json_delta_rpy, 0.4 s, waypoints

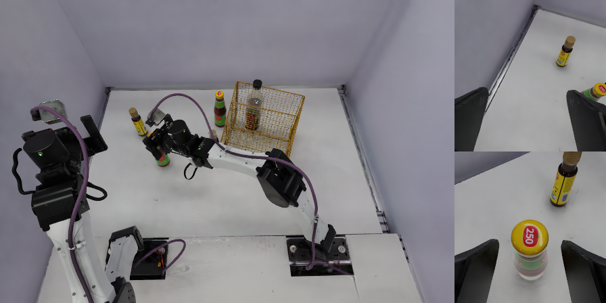R 349 252 170, 50 82 -29, 85 -53 0, 68. L 222 392 377, 90 35 -27, 36 -93 0, 84. Camera -168 2 950, 51 -1 -86, -1 -100 0

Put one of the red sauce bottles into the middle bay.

{"right": {"position": {"x": 7.4, "y": 11.5, "z": -1.3}, "rotation": {"roll": -0.4, "pitch": -0.1, "yaw": -0.1}, "grip": 0.57}, "left": {"position": {"x": 0.0, "y": 0.2, "z": -0.2}, "rotation": {"roll": 0.1, "pitch": 0.1, "yaw": 0.0}}}
